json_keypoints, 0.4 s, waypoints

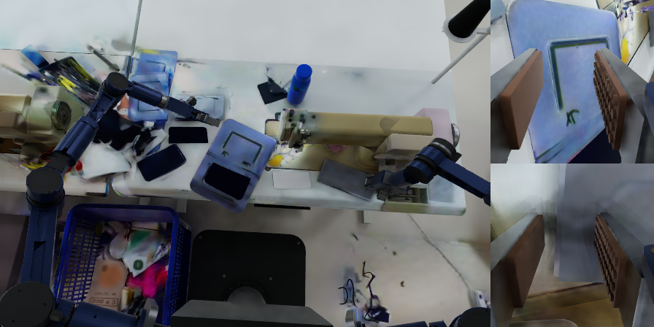R 395 -406 21, 8 -2 -100, 27 96 0, 30. L 579 150 73, -9 -80 -59, -38 -52 76, 29. Camera 144 20 1174, 26 1 -97, 5 -100 0
{"right": {"points": [385.6, -402.8, 140.3, 388.3, -429.8, 20.8, 402.0, -381.5, 20.7]}, "left": {"points": [590.5, 245.7, 143.8, 570.1, 136.8, 91.7, 588.9, 162.3, 54.2]}}

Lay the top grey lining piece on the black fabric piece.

{"right": {"points": [385.9, -402.9, 140.5, 389.8, -425.6, 20.9, 401.0, -385.9, 20.9]}, "left": {"points": [590.5, 245.6, 144.0, 569.8, 136.5, 92.1, 589.0, 162.5, 53.9]}}
